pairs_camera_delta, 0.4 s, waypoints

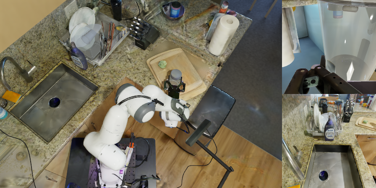R 233 -119 1549, 12 -96 25, -99 -12 1, 80. Camera 1482, 1 -45 -89

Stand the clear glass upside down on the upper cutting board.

position x=-3 y=-3 z=+2 rotation rx=-0.3 ry=+0.3 rz=-0.4 grip=+9
